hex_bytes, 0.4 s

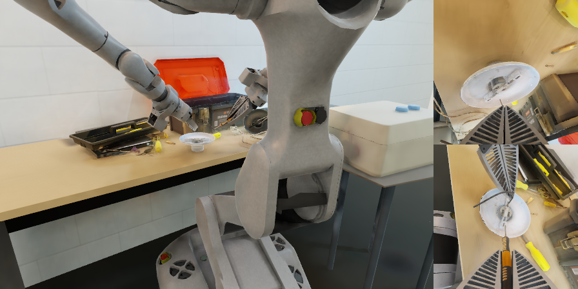R 57 280 1069, -61 77 17, -26 -40 88, 14. L -87 304 1043, 38 64 67, -71 -26 66, 0. Camera 406, 0 34 94, 100 0 0

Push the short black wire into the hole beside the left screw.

7FF7FD80B800800800FFF81A7ED81A7F6801837FFF
